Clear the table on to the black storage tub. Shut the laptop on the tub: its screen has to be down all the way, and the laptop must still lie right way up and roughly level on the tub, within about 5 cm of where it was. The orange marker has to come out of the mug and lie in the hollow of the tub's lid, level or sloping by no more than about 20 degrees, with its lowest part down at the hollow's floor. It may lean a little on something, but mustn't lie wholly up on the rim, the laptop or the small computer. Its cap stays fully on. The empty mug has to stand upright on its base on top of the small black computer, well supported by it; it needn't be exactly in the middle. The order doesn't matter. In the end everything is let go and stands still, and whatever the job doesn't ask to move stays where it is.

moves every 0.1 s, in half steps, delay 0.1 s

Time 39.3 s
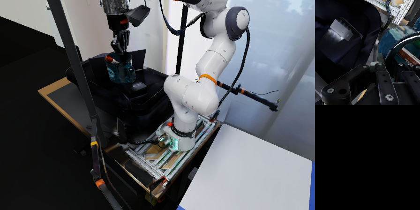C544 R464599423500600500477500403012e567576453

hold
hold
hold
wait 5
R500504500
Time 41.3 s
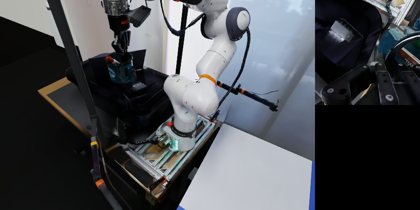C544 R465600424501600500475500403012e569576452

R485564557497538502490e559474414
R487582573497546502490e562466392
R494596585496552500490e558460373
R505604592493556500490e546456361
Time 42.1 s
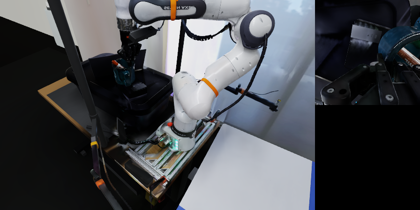C544 R468625451497600497432496427012e584571424

R541586569489548504490e486468401
R534568550490540503490e483474424
R519546528491528505490e482480450
R503524510493516504490e487486473
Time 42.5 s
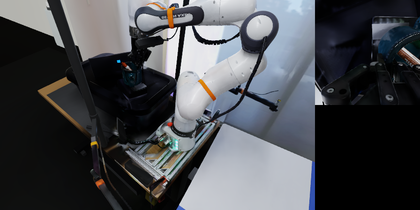C544 R476638463496600495417494445012e584567410

R491510496493508504490
R488500491493504504490
R485498490496502505490
R488498491496502505490
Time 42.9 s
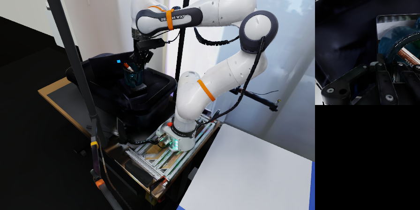C544 R477641464495600495415493448012e583566407

R488498491496502505490
R490498492
R494500494
hold
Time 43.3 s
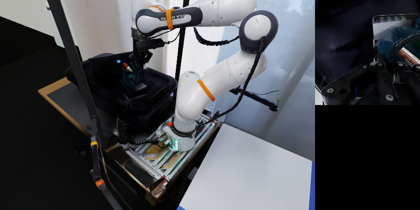C544 R476640463493600493414491449012e583566407

hold
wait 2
R500504500
R500510500
R500510500
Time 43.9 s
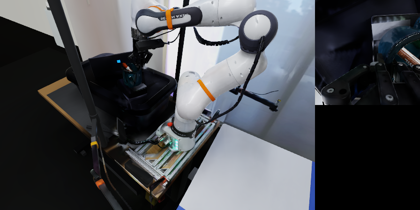C544 R475641463493600493414490450012e583566407

R500514500e509508520
R501516502e511510523
R501514502
R500516504
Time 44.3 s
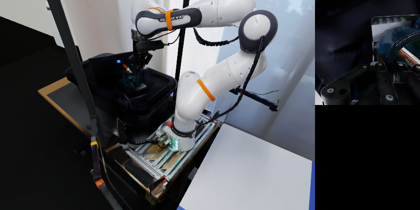C544 R475642463493599492414490450012e583565407

R498518504
R498516504
R498518504e516516535
R498518504e516516535
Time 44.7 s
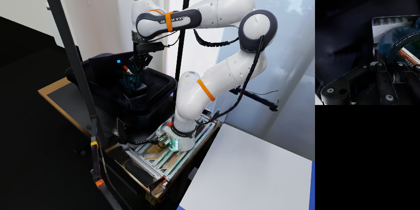C544 R476645463493599492414490450012e583566407

R498514504
R500500500500500500490
hold
hold
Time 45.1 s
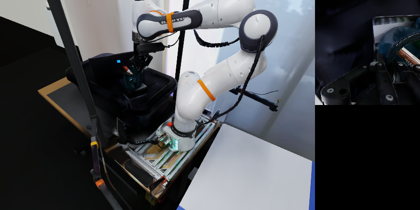C544 R476645463493599492415490449012e584566408

hold
R500500500500500500523
R500500500500500500523
R500500500500500500522
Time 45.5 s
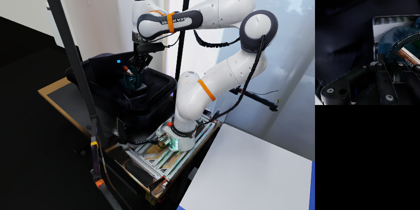C544 R476645463493599492415490449013e584567409

R506504499501500497513
R509506499500500496505
R509506499
R504506500
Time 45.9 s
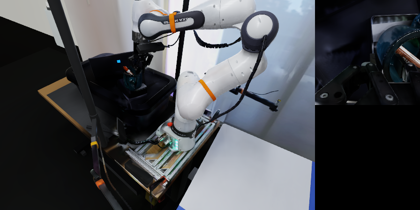C544 R475644463492599492415489449035e586569411

R503504501
R501504502
R501504502
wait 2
R501494502
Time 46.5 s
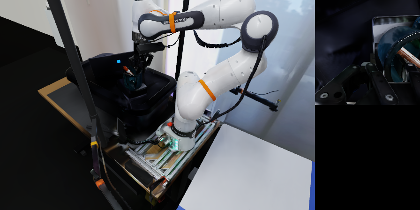C544 R476645463493599492415489449035e586569411

R501484502
R502454503
R503424505
R490396503502502499500
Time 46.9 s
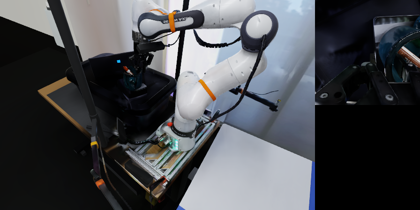C544 R476643464494600492414491449035e586568411

R476378498500504500500
R442386492502510499500
R414402492501516495500
R392420494504518491500
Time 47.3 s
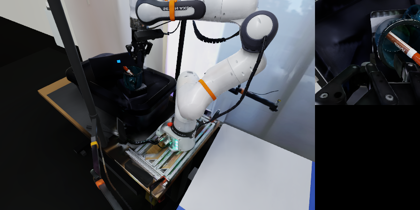C544 R475630465493600495413492451035e585567411

R380432497504520486500
R387442497505520485500
R398448500504518486500
R427462499501514490500
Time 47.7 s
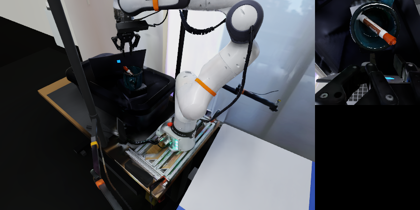C544 R458619465497600500408497460035e570558414

R452470498499510494500
R474480495496506498500
R488484491496504500500
R493486488494502501500
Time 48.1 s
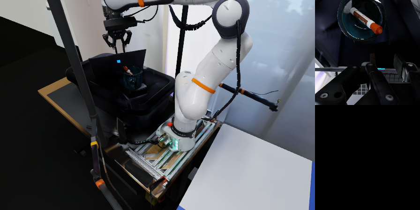C544 R451616467501600503407502464035e560554414

R495488487494502501500
R494490485494500501500
R494490485494500501500
R494492490
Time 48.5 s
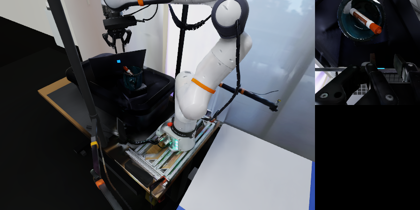C544 R451615466501600502406501465035e559554414

R496494493
R498498497
hold
hold
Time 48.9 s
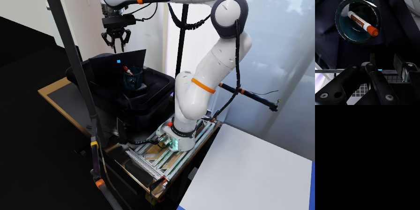C544 R451614465500600500406500465035e559553414

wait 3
R501506502
R502514503
R499542505
R498568508
R491584524
R485590541
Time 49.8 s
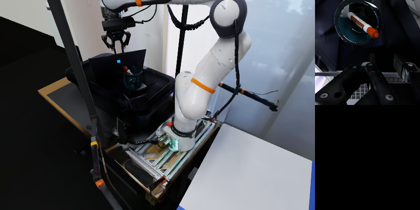C544 R451617465502600500406501465035e558553414

R478558569
R469528590
R460498605
R452478612
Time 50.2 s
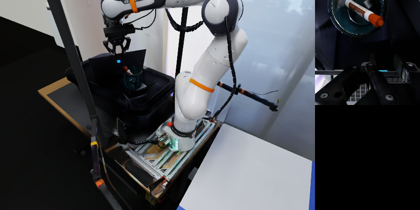C544 R449626473502600499406501465035e552552415

R444478626
R442484634505500501500
R440496642506500499500
R439504649508498498500
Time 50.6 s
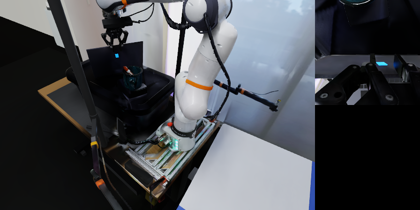C544 R443623487499600496406498466035e539550416

R440516654510498497500
R441524656511498496500
R442538655512498493500
R450550655512498493500
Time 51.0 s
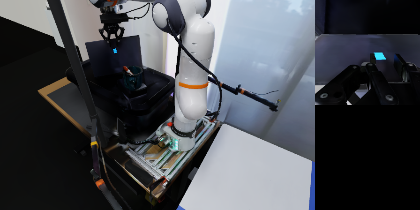C544 R435625503497600495406496465035e517552417

R455568652511500491500
R460582644509500492500
R467594629508500493500
R471602617506498494500
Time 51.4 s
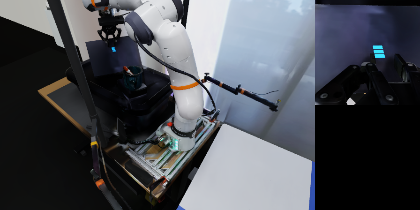C544 R428635521498600497406497465035e495561422

R476610602507498496500e411590557
R479616594508500498500e420588549
R483610577508500498500
R489602564508500498500
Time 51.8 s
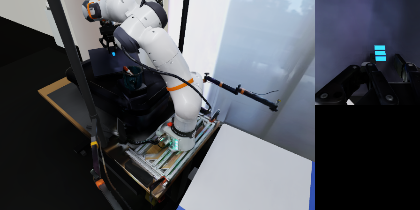C544 R424652532499600496406498465035e482572430

R495580551508500498500
R498560543509500499500e466542509
R500534535508500502500e473532502
R502518531508500502500
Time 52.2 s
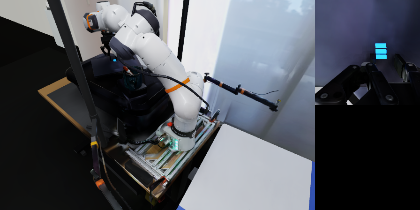C544 R422665536501600497406500465035e476580433

R508518525507502500500
R510520522508502498500
R511520519505502497500
R511520519505500497500
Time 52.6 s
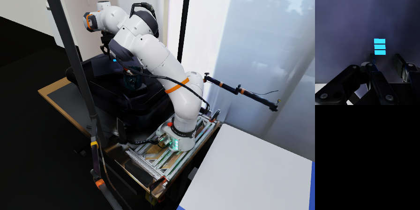C544 R421665537499600497407498465035e475581433

R511520519505500497500
R511518519505502497500
R513518518505502497500
R512518516505502497500
R514508515505502497500
R513496513505500497500
R522462494505492497500
R531428475505484497500
R551400437505470497500
R569380404504460500500e579384398
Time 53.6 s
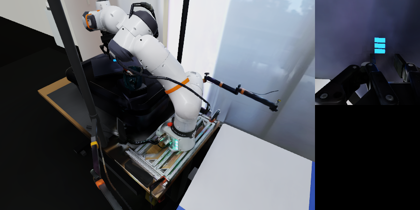C544 R421662537501600499409500459035e476579430

R580378376503452501500e615364388
R587386360499450503500
R590400354495448503500
R587414356494446506500
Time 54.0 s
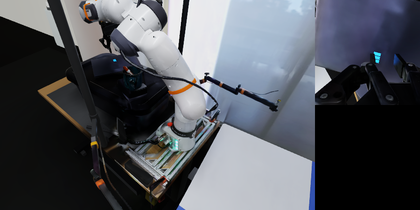C544 R429643523505600503421506439035e486566418

R579438366491452508500
R559470384491460512500
R553484374486460515500
R556484358484456521500e797508606
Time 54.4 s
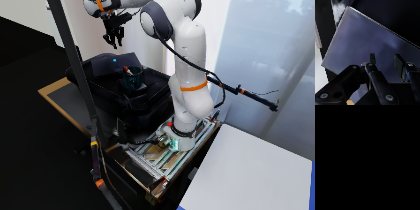C544 R440630509511599507435513425035e510552413

R561472343485454523500
R571460337490454522500
R580462337495454519500
R582472343499458514500
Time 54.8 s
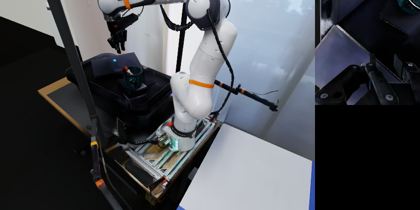C544 R449626487507600501456504410035e546553423

R580482351503460512500
R568492379503466510500
R558498401505472509500
R541504436506480506500
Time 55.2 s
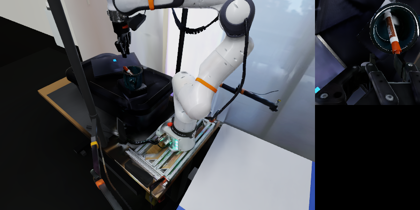C544 R459621467504600500473501404035e567559424

R529508462506488506500
R519510484505492504500
R511512496506496503500
R508512502506498503500
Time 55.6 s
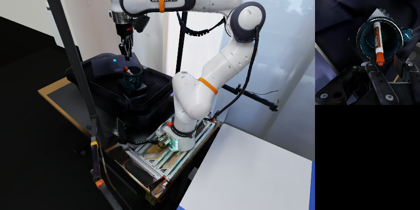C544 R463620458502600500481500402035e576564425

R505512504506498503500
R505510504506498503500
R503510505506498503500
R502508503
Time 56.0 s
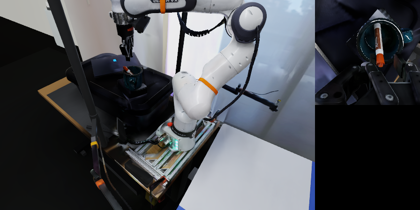C544 R464620458502600500482501402035e577565425

R499506503
R496504500
R496502500
R496500500
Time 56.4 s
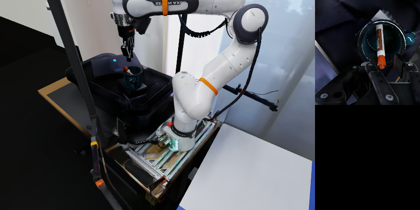C544 R465621459501600502483502401035e578566425

hold
hold
hold
hold
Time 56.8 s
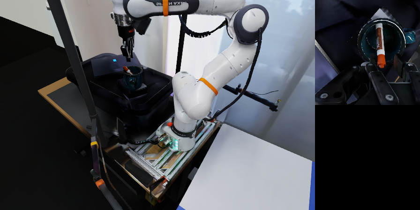C544 R464621458500600502482502402035e579566425

R502504499500502504500
R504508500502502511500
R514518496505500532500
R524526490506500550500
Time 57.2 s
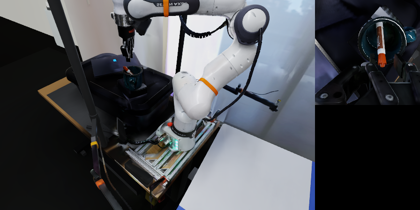C544 R464621459498600503481503402035e581568424

R535534484508500565500
R543538475507498575500
R522556471504496562500
R499572470503494549500
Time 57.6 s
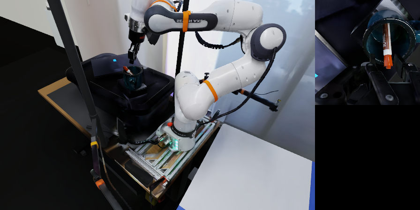C544 R468626461472596509478503402035e597582418

R475578473499492531500
R463576480498492517500
R462568487497494506500
R466562497497496502500
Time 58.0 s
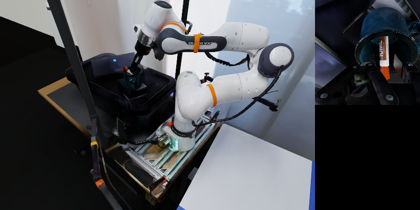C544 R466636458457590511479502402035e607597414

R473546502e489486532
R481534504e489490532
R485520502
R487512501
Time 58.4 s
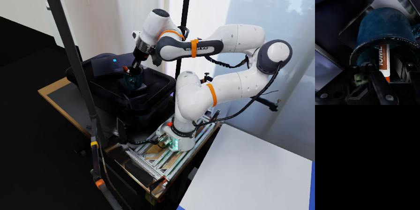C544 R463642458456589511480502402035e606596415

R488508500
R490508499
R490506499
R490506499
R491506501496498500465
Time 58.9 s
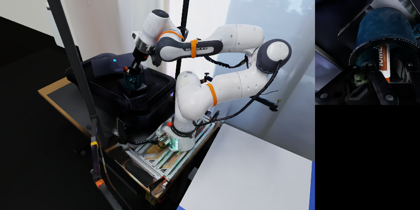C544 R463643458456589510480501402035e606596417

R492502502497498499465
R496498505500500500468
R499498505500500500478
R502498503500500500483
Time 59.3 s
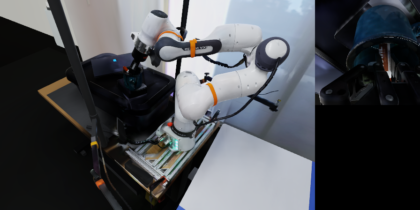C544 R462644458456589508481500402018e605596419

R502500503500500500483
R503500501500500500483
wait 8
R500492500
R498486501
R489458502
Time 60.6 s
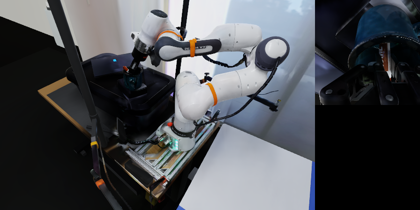C544 R462643458456589509481500402017e605596419

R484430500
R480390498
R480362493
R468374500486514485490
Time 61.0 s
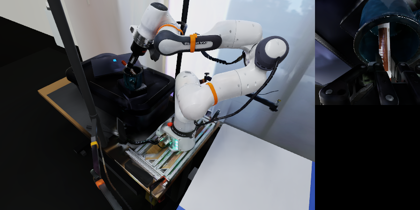C544 R460636460454588510481501402017e605595420

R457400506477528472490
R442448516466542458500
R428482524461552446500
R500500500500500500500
